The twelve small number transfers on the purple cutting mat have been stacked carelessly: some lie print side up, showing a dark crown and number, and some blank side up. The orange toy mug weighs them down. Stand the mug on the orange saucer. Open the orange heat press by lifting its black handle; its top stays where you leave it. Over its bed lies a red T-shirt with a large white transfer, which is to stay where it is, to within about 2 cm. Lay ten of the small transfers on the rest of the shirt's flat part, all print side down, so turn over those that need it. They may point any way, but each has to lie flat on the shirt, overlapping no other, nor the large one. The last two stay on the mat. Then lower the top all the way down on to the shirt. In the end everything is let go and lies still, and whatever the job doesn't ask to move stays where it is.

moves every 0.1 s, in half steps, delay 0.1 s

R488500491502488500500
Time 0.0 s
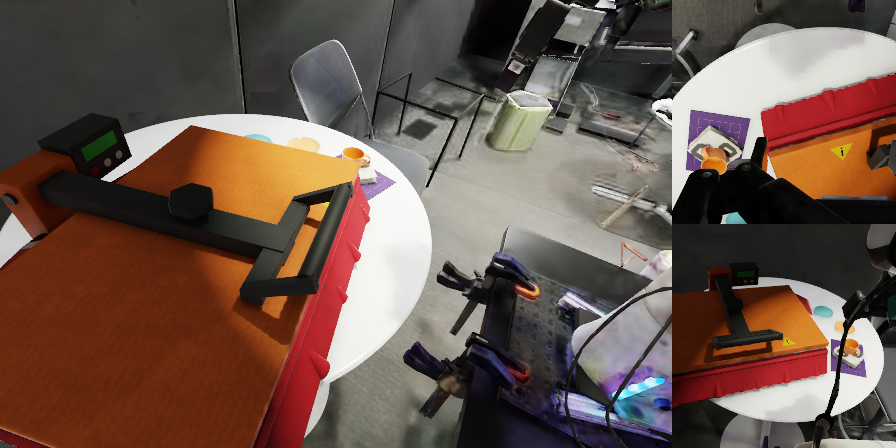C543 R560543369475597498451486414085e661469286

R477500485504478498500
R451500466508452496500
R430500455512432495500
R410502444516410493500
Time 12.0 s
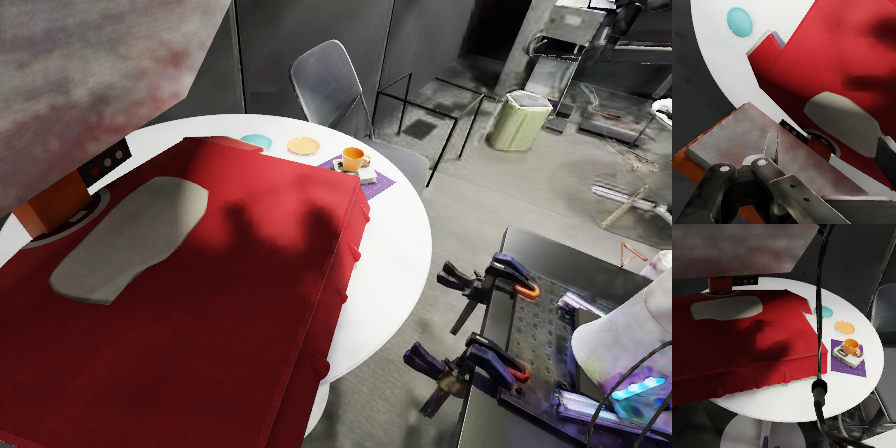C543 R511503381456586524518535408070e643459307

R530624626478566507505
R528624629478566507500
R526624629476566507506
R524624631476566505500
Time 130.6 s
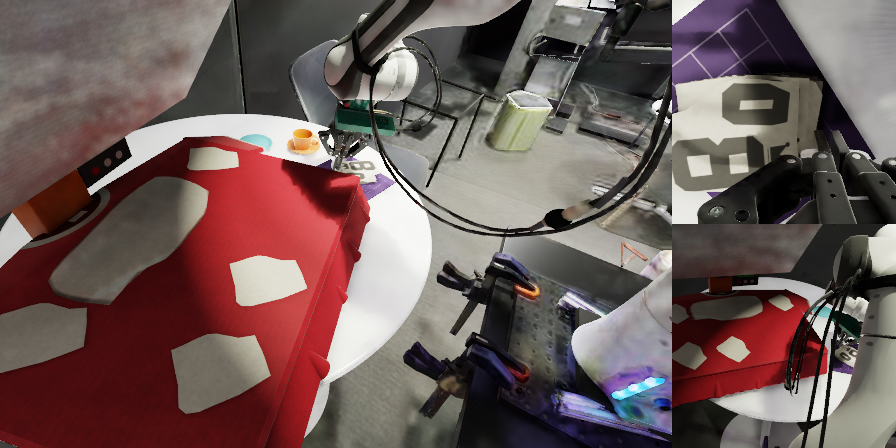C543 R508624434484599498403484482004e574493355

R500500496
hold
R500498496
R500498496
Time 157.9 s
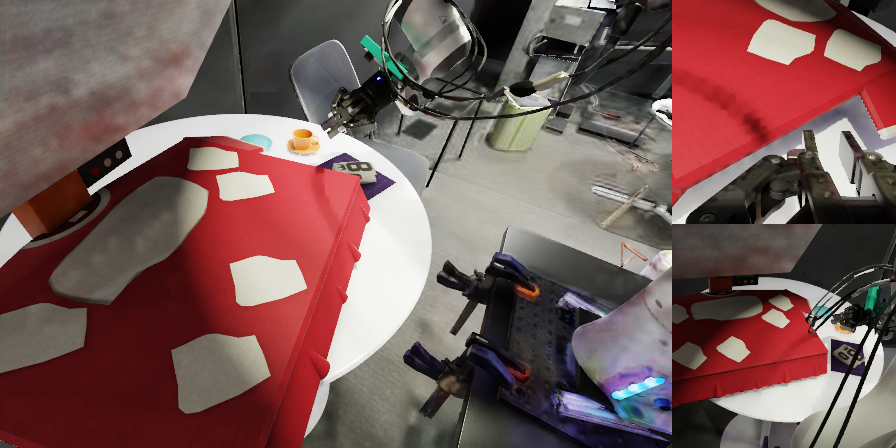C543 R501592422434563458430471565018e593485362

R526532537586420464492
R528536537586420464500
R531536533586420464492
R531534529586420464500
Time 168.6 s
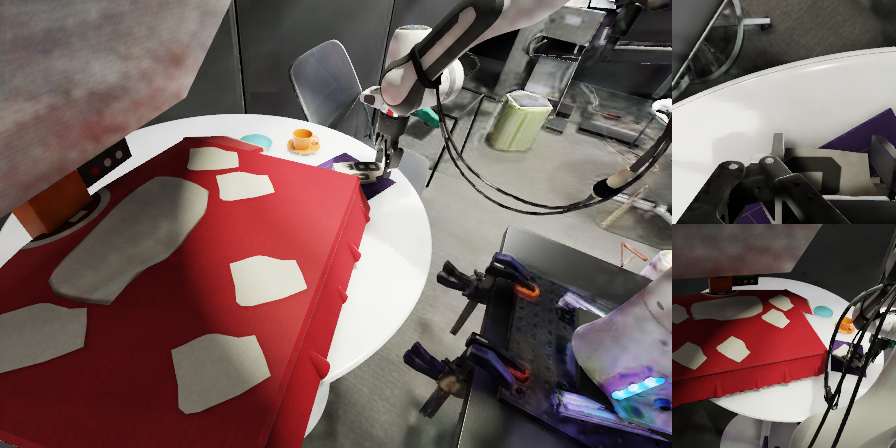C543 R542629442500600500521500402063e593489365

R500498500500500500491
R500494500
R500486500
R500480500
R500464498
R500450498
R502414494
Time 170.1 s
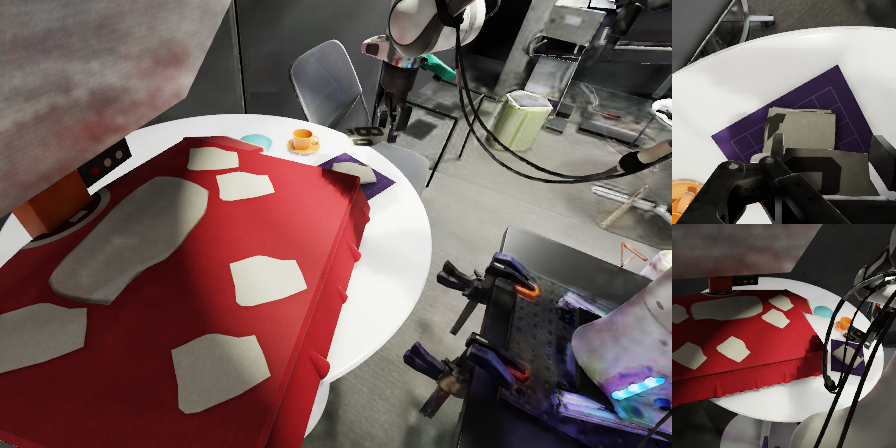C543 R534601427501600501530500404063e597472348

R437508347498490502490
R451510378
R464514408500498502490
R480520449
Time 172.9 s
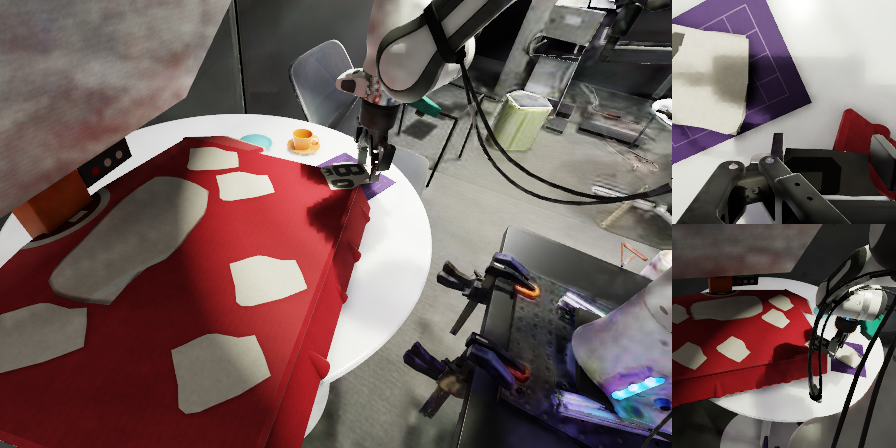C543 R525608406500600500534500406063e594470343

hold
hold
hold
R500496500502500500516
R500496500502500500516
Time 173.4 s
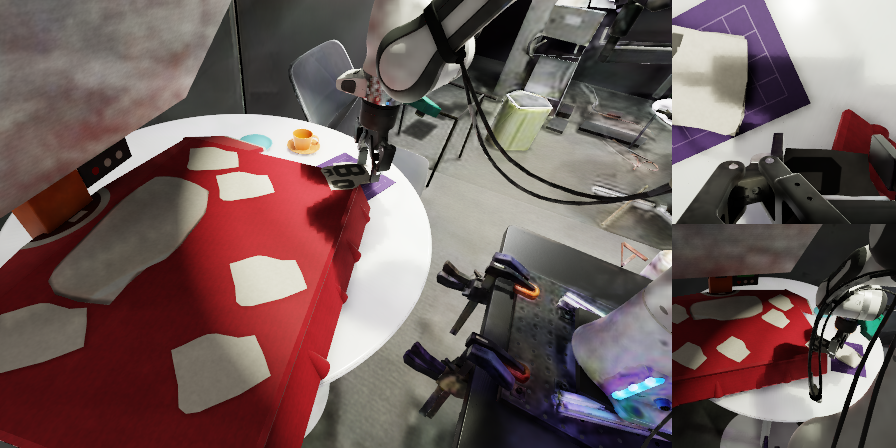C543 R525608406501600500534499406062e594470343

R500494500500500500516
R500494498500502502508
R520492505
R540490512
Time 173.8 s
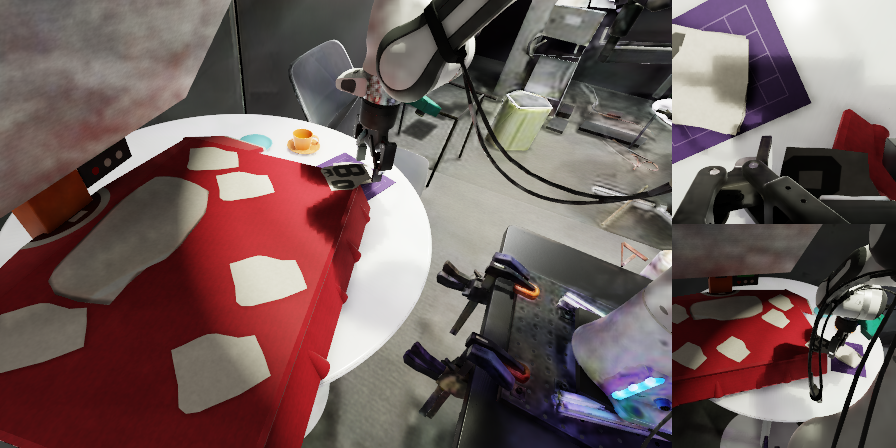C543 R526607406501600500534500406078e595470343

R549488514496506502500
R556488511494508504500
R540490502479524511495
R524492493467538519495
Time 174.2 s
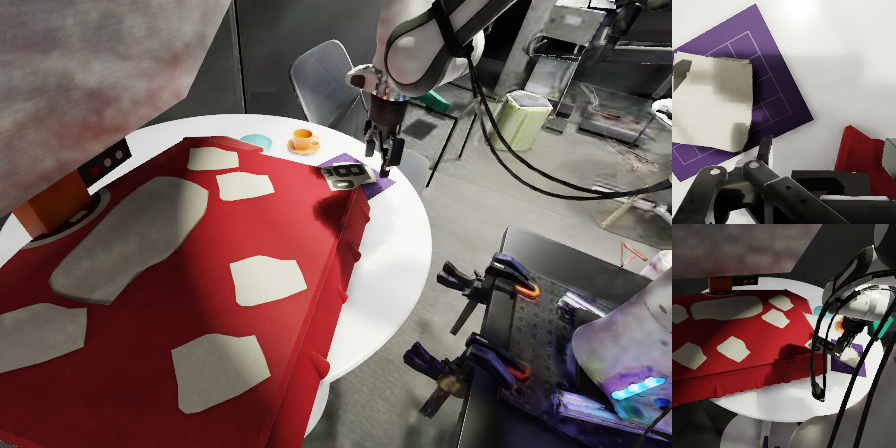C543 R532606409500600498528498404077e597469343

R510494490455556526489
R498494494447568530493
R488494497443574531487
R480500501440578533493
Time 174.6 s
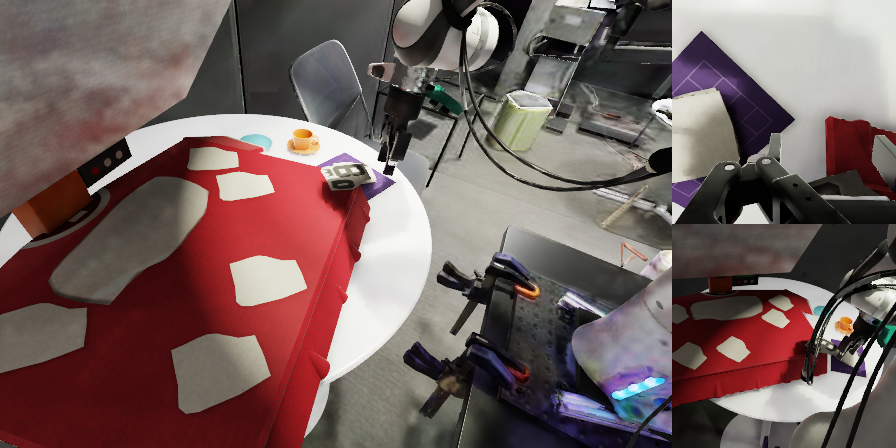C543 R534604406484596476496475403065e601469345

R474504503438580535488
R472508503438582535494
R472506503436584533489
R472504503436584533494
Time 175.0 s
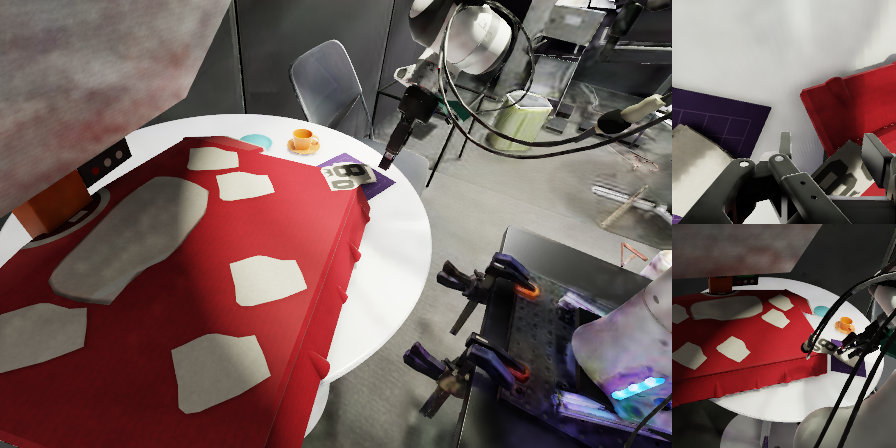C543 R533604405456581461466445424052e605472351

R472502505439582531489
R476502505441582529494
R482504501449570524492
R488504499457558520500
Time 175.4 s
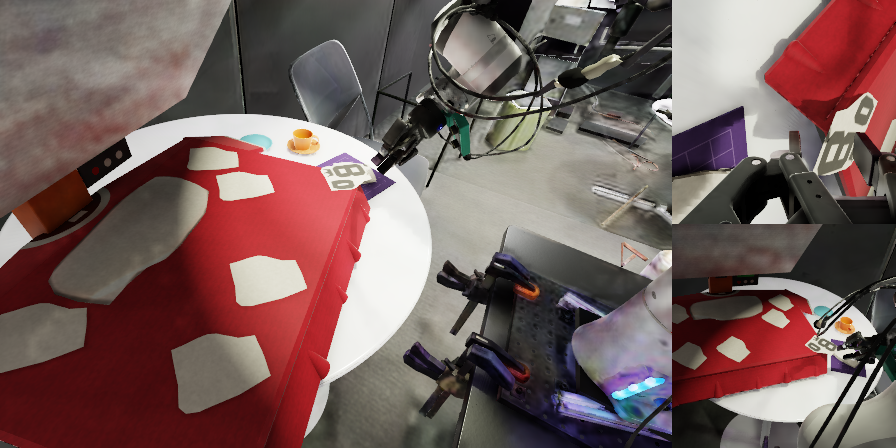C543 R529604406429560464453421461040e610475357

R488502497469542515500
R486502497477530511500
R484502497486520507500
R482504497492512504500
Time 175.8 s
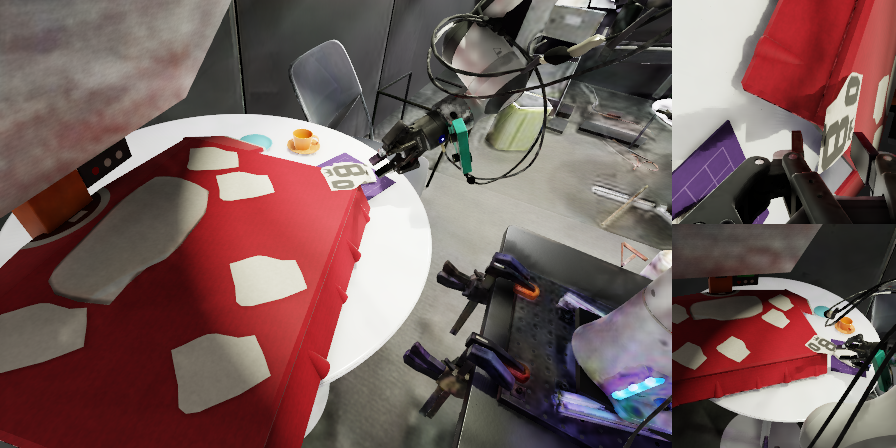C543 R527604405420552469452414479037e612476358

R486506497494508502500
R490508500496508502500
R494508504498508502500
R498510506498508502500
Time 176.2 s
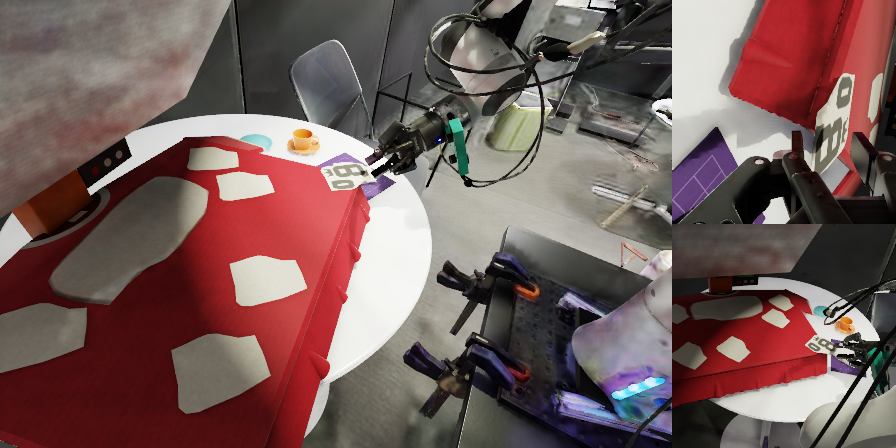C543 R525603404420551468453414481037e611476359

R500510506498508500500
R502510506498508500500
R502510506498508500500
R502512504
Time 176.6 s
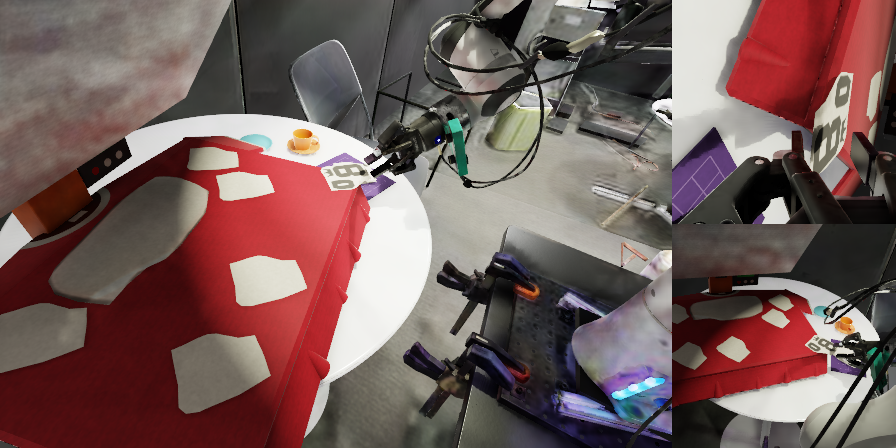C543 R525603404419550469453413483037e612476359

R504510504
R502506504
hold
hold
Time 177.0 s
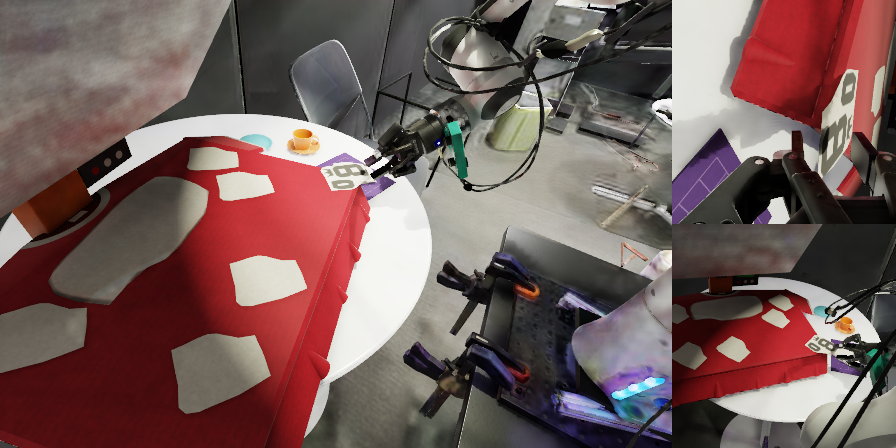C543 R525605404419550470452413484037e612477359

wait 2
R490500496
R478502491
R472504489
R473508487502500500500
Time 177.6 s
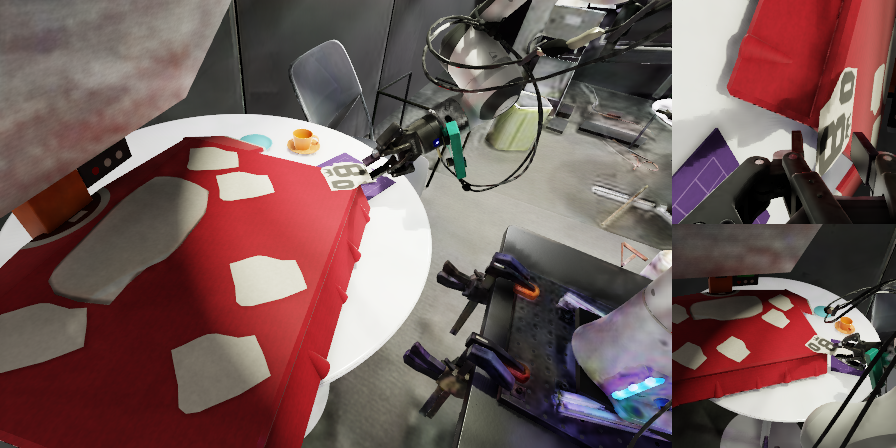C543 R523604404418550471453413484037e612477359

R476510489
R482510489
R486508491
R490508494
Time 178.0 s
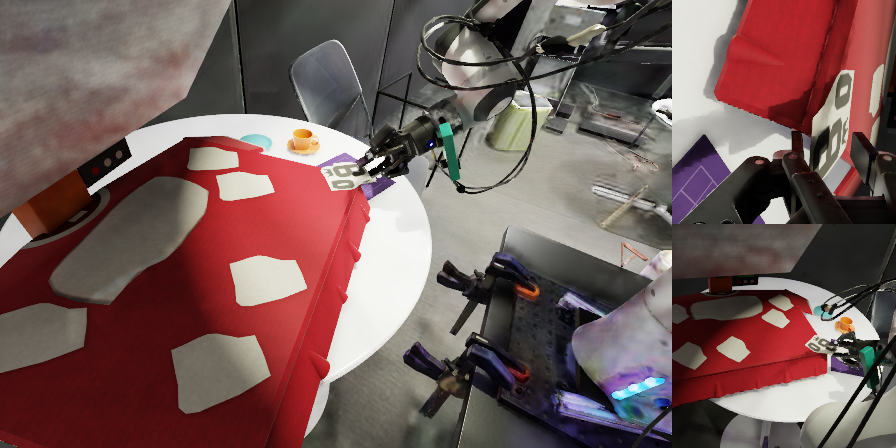C543 R520605403418550471453413485037e611477360

R492506496
R494506498
R496502498502500500463
R496500498502500500463
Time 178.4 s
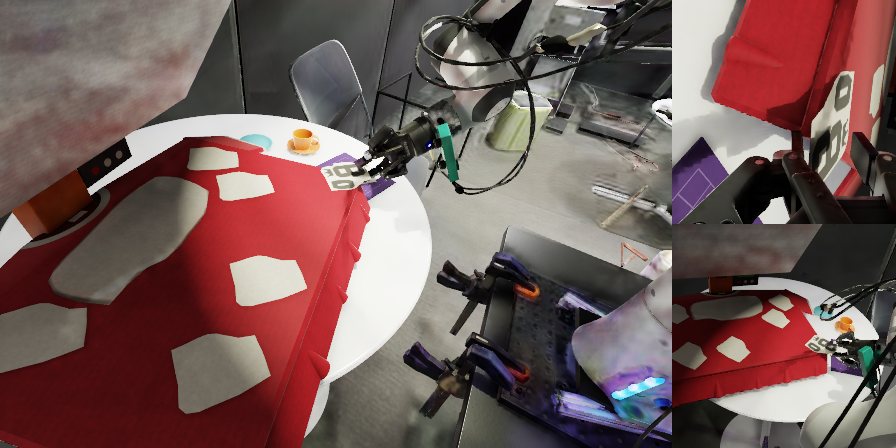C543 R520605403418550472453413485031e610477360

R496490498502500500465
R498482496502498500475
R498466496502498500484
R500452496502498498491
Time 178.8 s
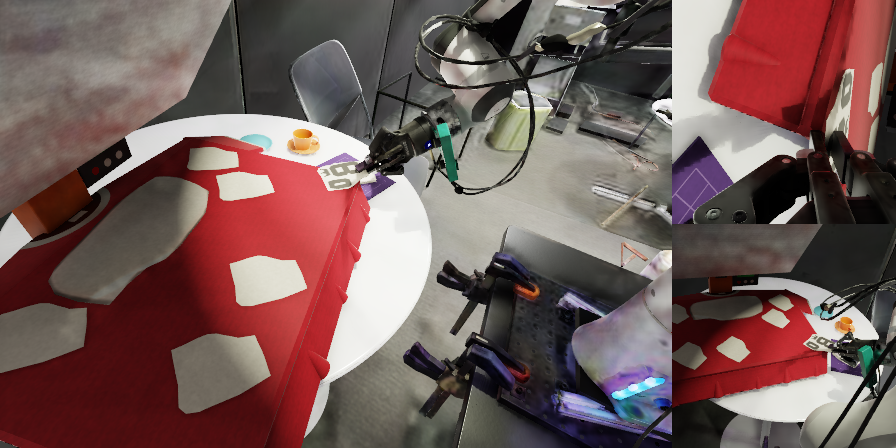C543 R519603403418550472453413484008e610476358

R502438494500498498492
R504428492498500498493
R509426488498500498495
R513428487
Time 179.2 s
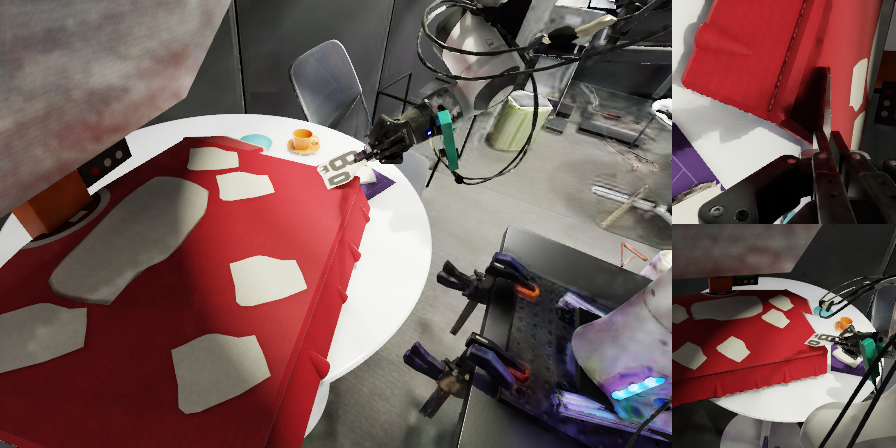C543 R518595404417550473453413483002e610473354

R505446470488504491500
R494458452479508487500
R470466417459516478500
R451468390445524469499
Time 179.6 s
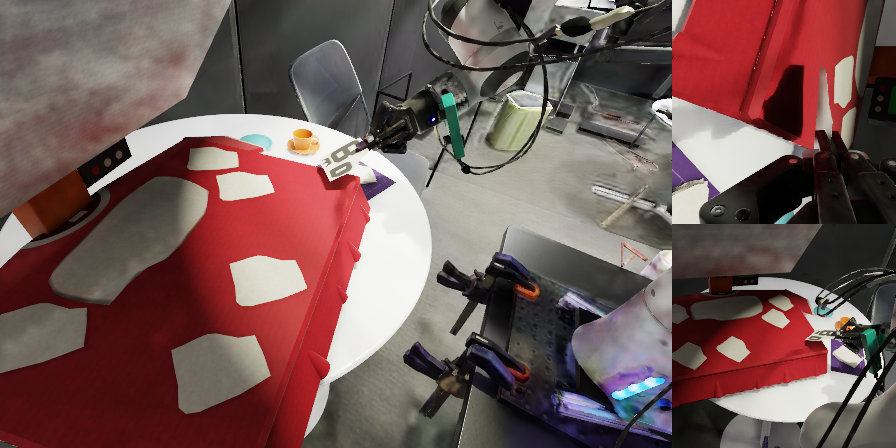C543 R515590398419551471448415497002e609468347

R430466365432534457499
R421464350424540449499
R417460342418544444499
R419458342417546442499
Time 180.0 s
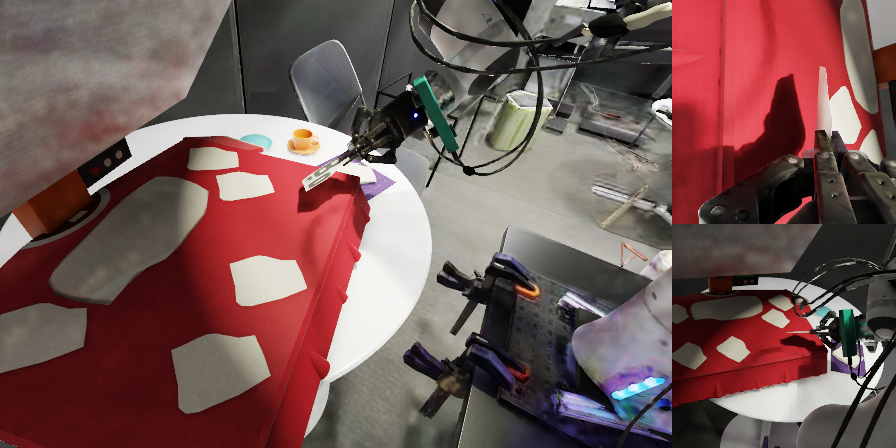C543 R503587380425556465434432533002e605465339

R423462344417548442499
R423466348417550442499
R423474352414552444499
R421480354414554446499
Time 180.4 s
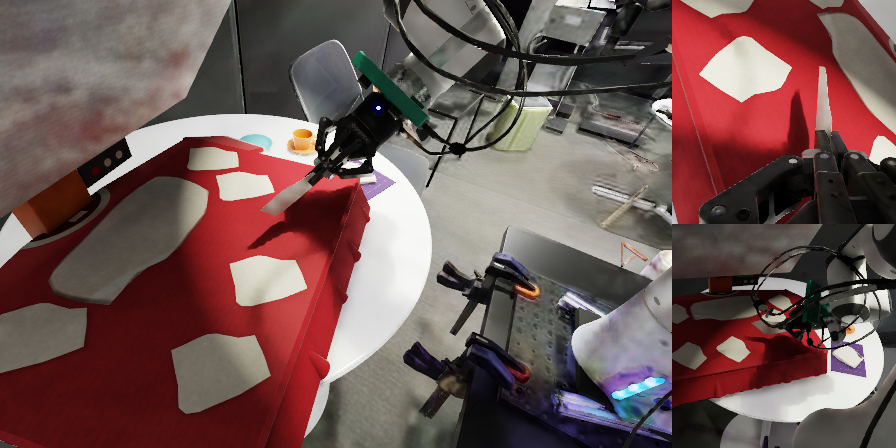C543 R488582352433559455435482573002e600463329

R418486358412564448499
R416492362412574450499
R412500362412578450499
R412508360412580450499
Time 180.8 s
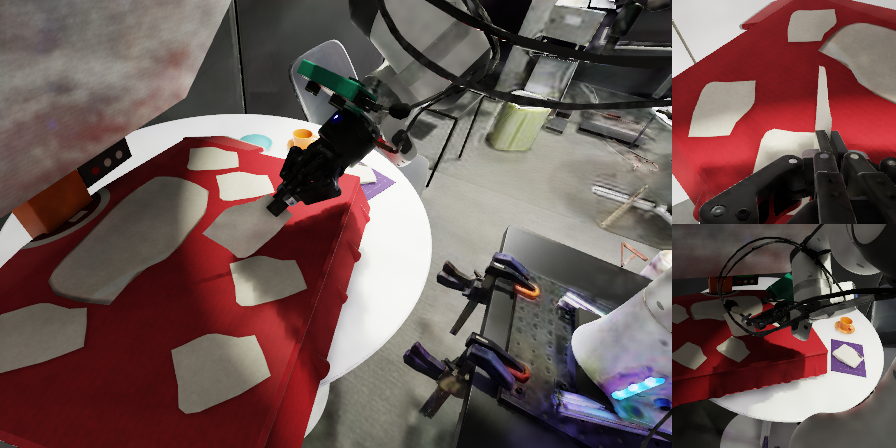C543 R476581331430556455468531589002e595463325

R410512360412582452499e446518490
R404510364412582454499e436526499
R398510365412582454499
R392510367410582454499
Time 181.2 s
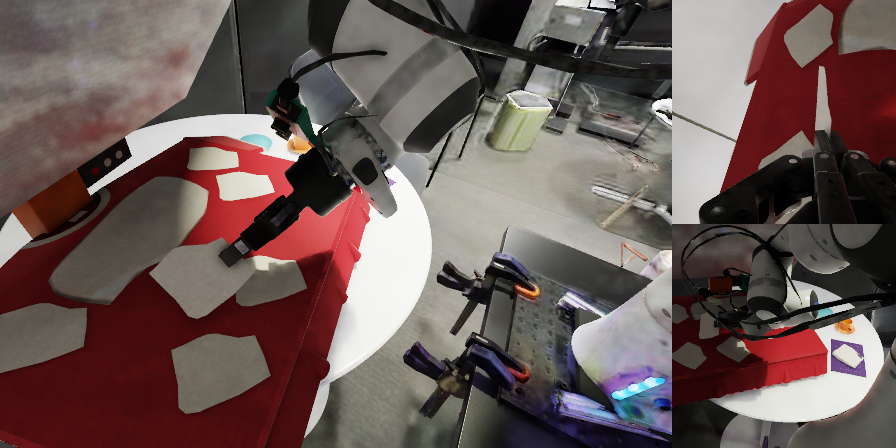C543 R465583308426556462516569571002e588466323

R395512381416576458499
R399516393424570463499
R411526426441554473499
R420536450459538480499
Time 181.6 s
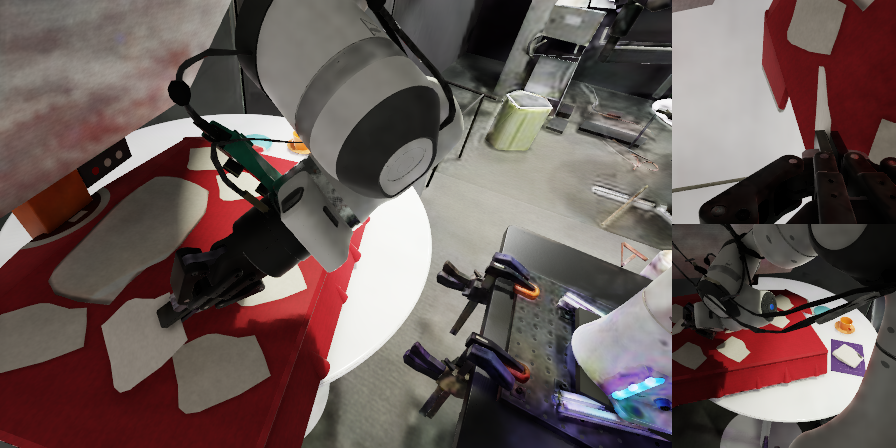C543 R456584292425557467546581536002e579470323

R433540479474522489499
R444540493486514495499
R454532502492508498499
R462524504
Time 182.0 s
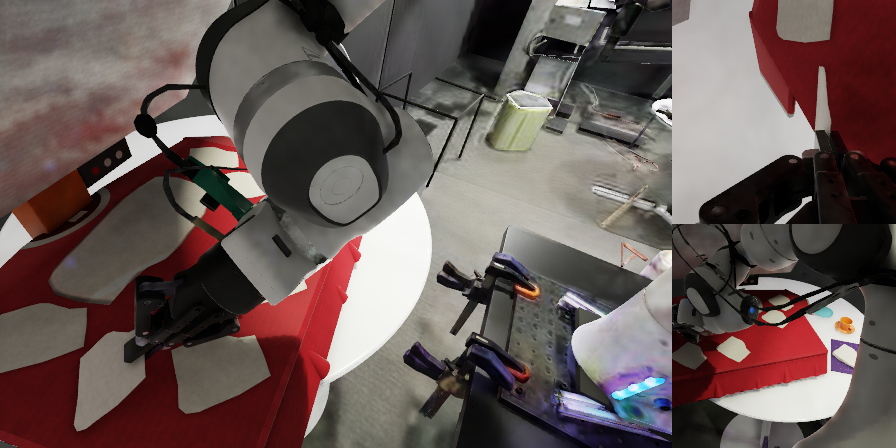C543 R451590288426558467554581523002e572476325

R466512502
R470506503e483512485
R474502503e487508483
R478500501
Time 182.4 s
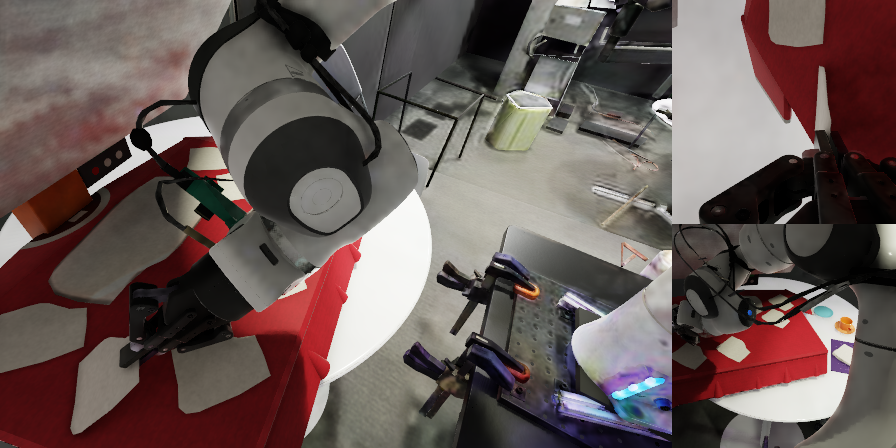C543 R449593288426558468554581522002e569478325

R480496501
R482496501
R484496503
R484496503
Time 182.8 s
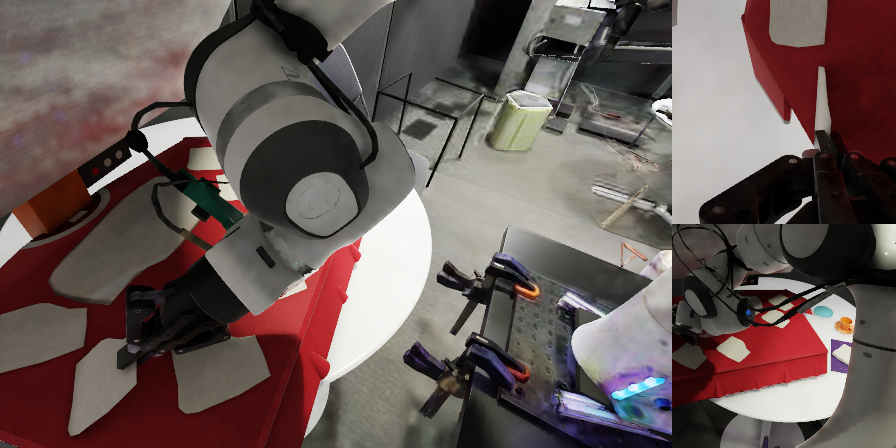C543 R448593288425558468554581522002e568478324

R486498501
R488498499
R492498500
R496498500
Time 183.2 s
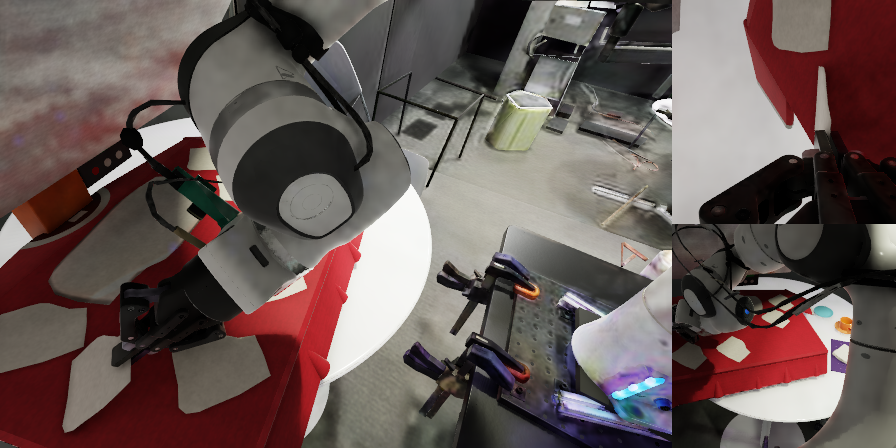C543 R447592288425558468554581522002e568479323

hold
hold
hold
R500504498
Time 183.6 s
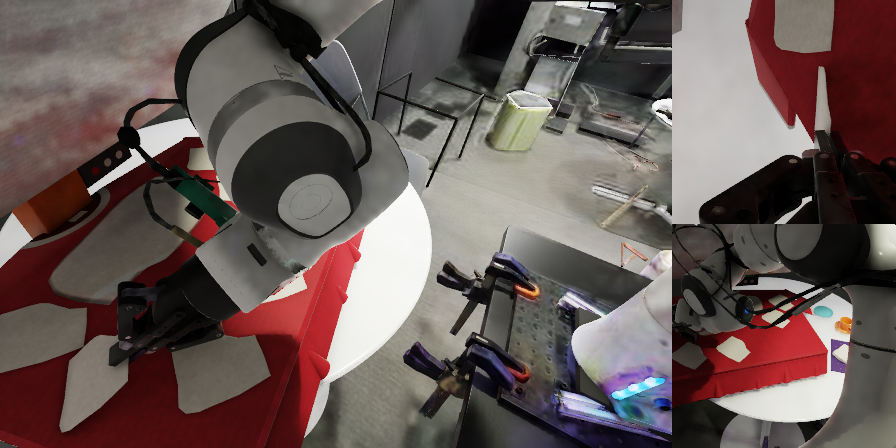C543 R446592288425558468553582522002e568479323

R500504498
R504514500500500502522
R506522500500500502522
R512534503502500500526
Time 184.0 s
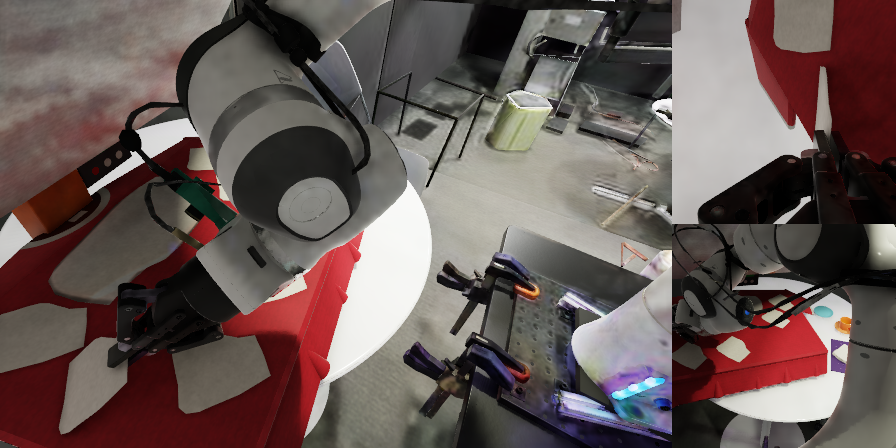C543 R446593289425557468553582521013e567480323

R516542503502500500517
R528532507502500500509
R540520512
R549500516
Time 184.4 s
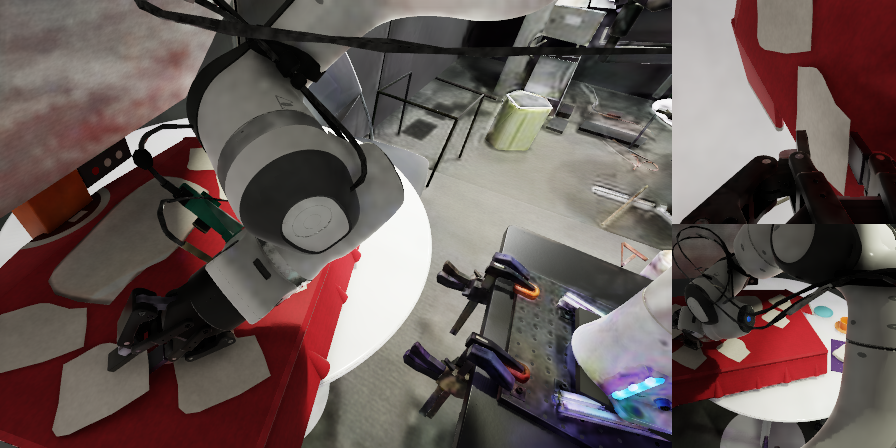C543 R448599289425558467554582521030e566480323

R555482521e544458490
R565446531506500504500e571436483
R574414535506500504500
R574410547516494511500
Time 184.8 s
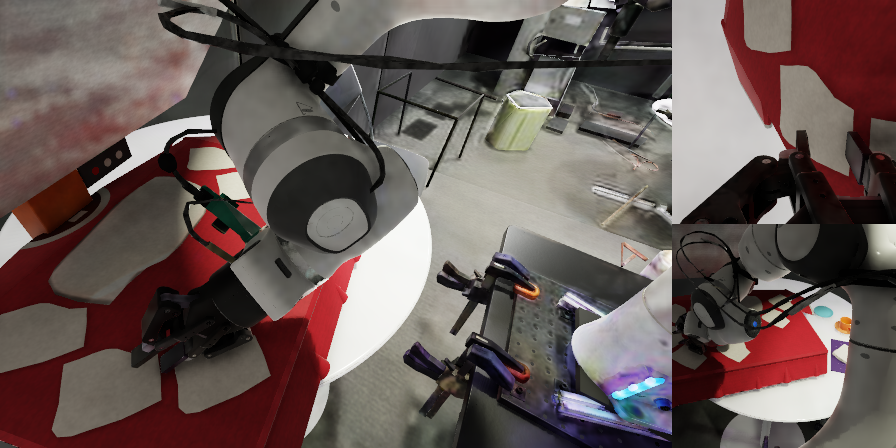C543 R454596293425558468553582522030e572476323

R573418557527488517500
R574444585551478532500
R575466608570468543500
R576480634586460552500
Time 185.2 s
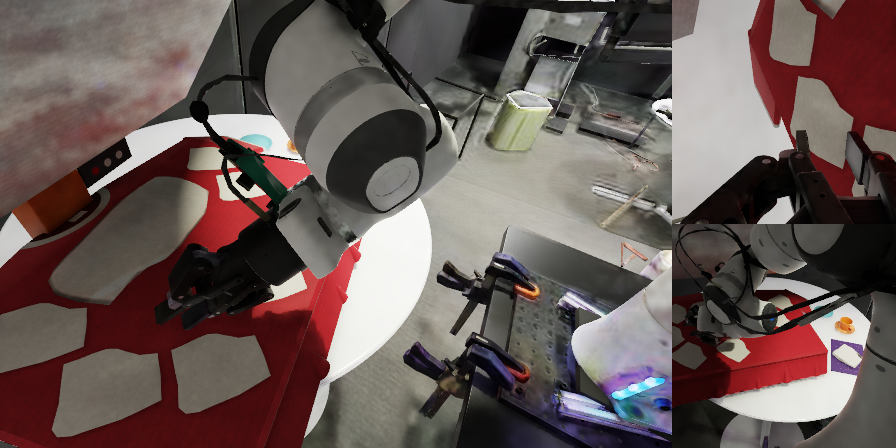C543 R461588305420553471536581547030e581469321

R577486650593458558500
R575486654597456560500
R573486651599456563500
R571488647599454563500
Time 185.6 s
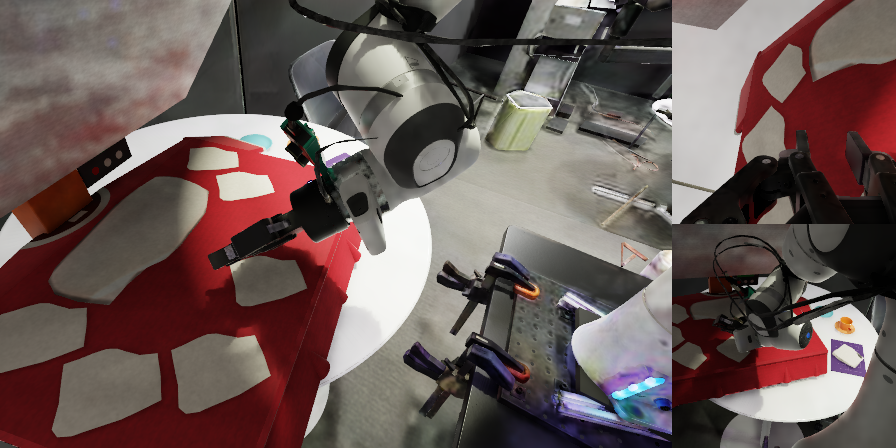C543 R469588329412539474499554584030e587466325

R568490643601456563500
R566496645596450546500
R561506647591446532500
R557514655586438508494
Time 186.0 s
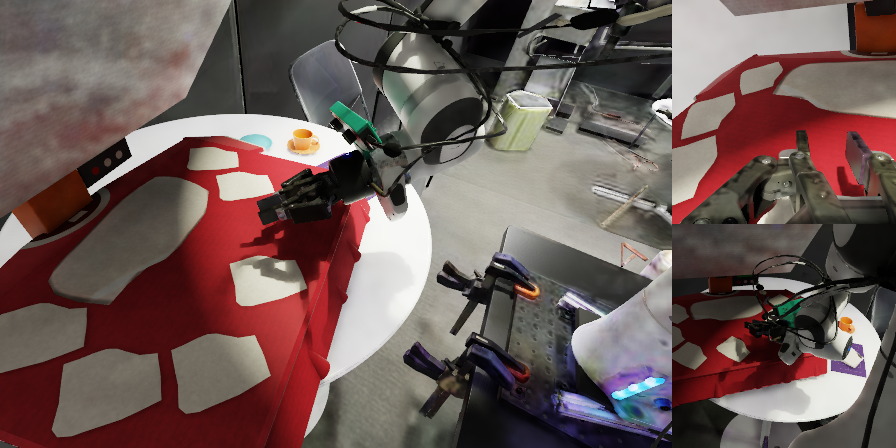C543 R479587349411532467470513594030e589467332

R549516664584434492494
R542520670583432480491
R538526676583434474500
R536532680583436472493
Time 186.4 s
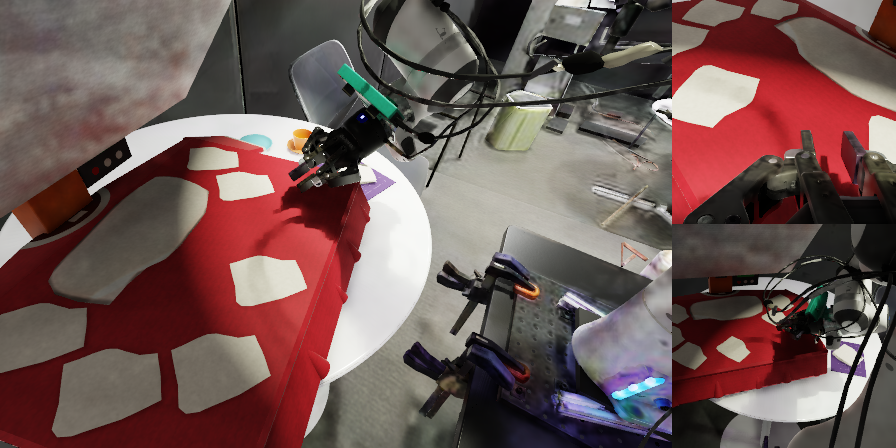C543 R491590376433559455433477571020e590470339

R536536684581438470500
R536538686579436470491
R534540686579436470495
R532538688579434472492
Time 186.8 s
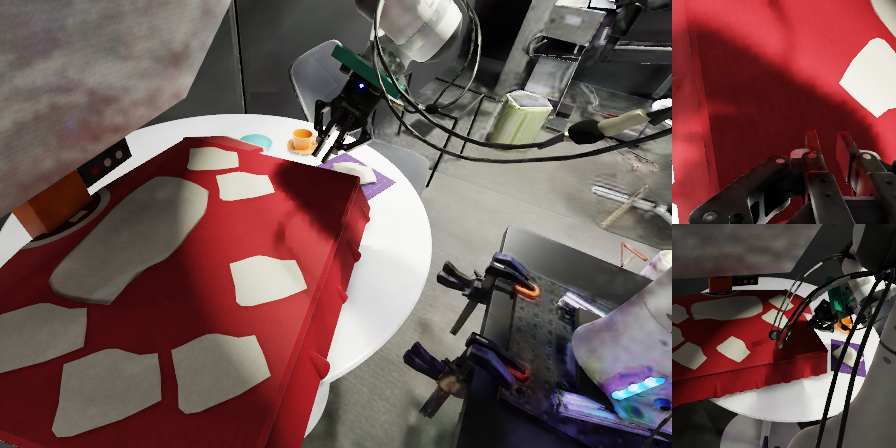C543 R500594403460585466410471532011e587474343

R530538688581432472500
R525548661573436475494e443548517
R518556637567440479500
R506588596545456486500
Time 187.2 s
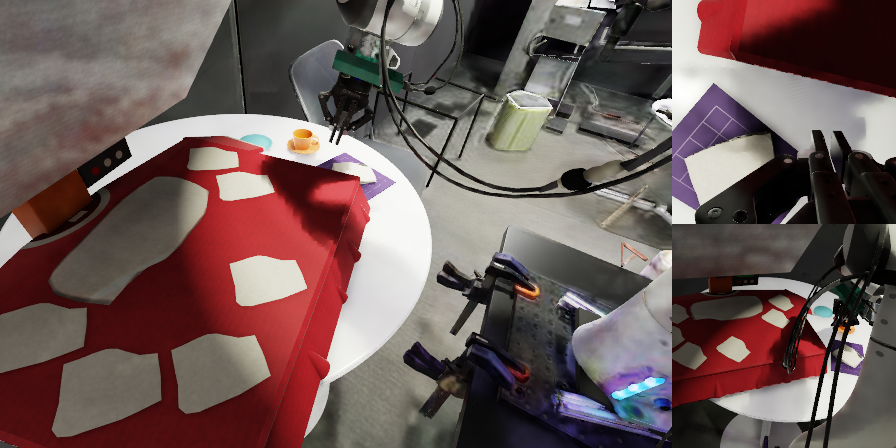C543 R506599424480597488402479499005e581480346

R499614568526472493500
R496618544512484499500
R494612534508490502500
R491584526506492504496
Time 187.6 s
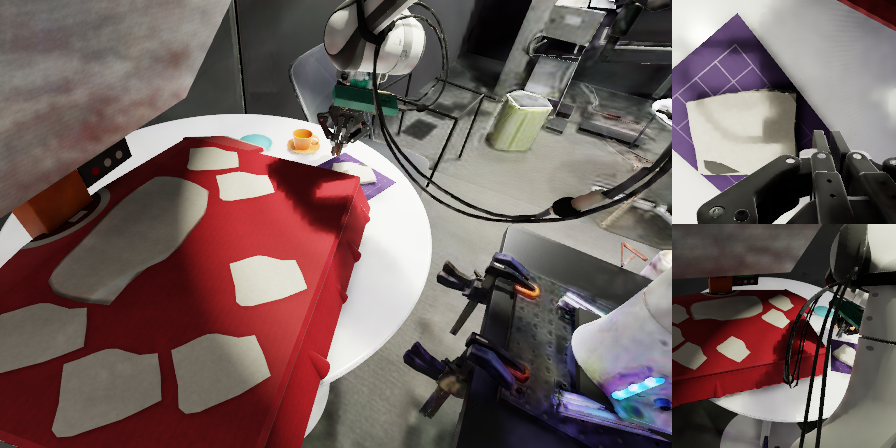C543 R508615430486599496402486488005e575487349

R485558521504494508514
R481534517504494510500
R479520513502496510500
R481512511502496510493
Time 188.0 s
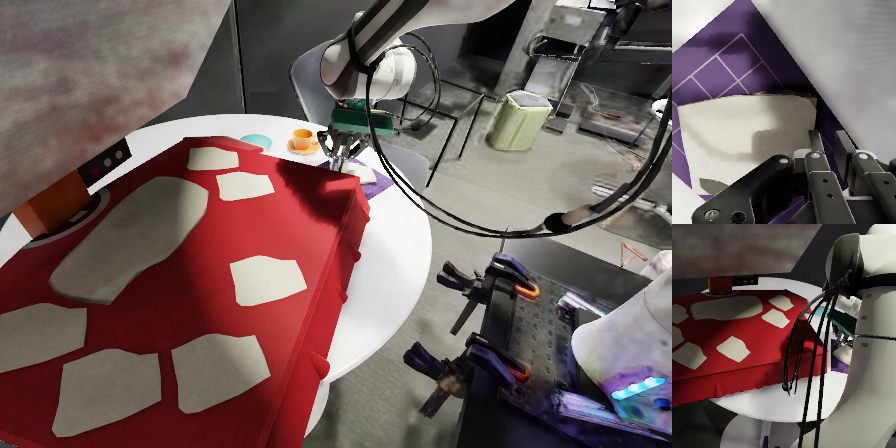C543 R509624431488599497402487486019e572492352

R482508509502496510485
R484504509502496510487
R484502509502496510500
R484502509502496510500
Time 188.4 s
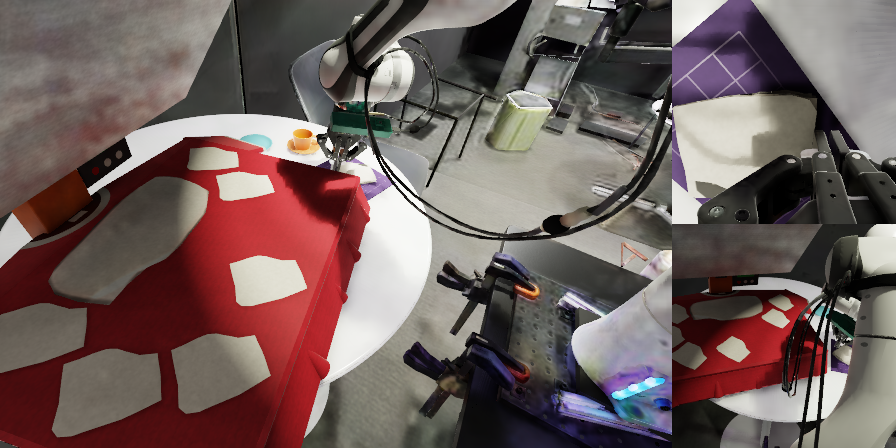C543 R508625431488599497402487486004e571493352

R484502509502496510500
R486502507502496510500
R490502508502496508496
R494502506500498506514
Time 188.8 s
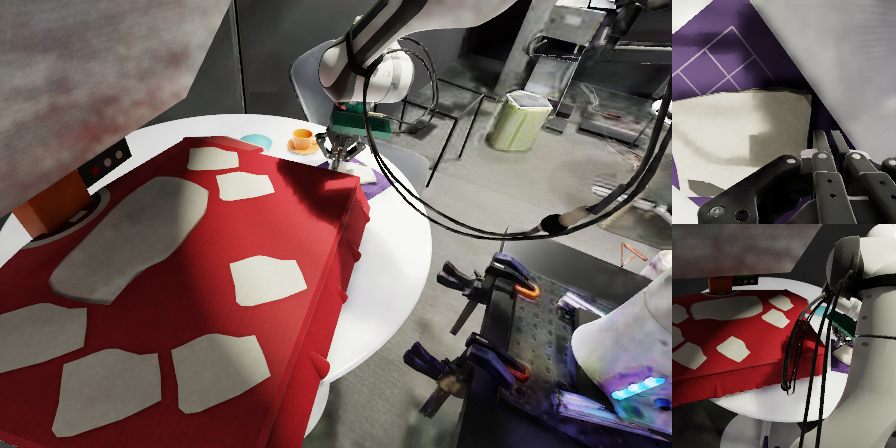C543 R507625432484599497402484485003e572494353

R496500502
hold
R498498498500500500493
R498500498500500498486
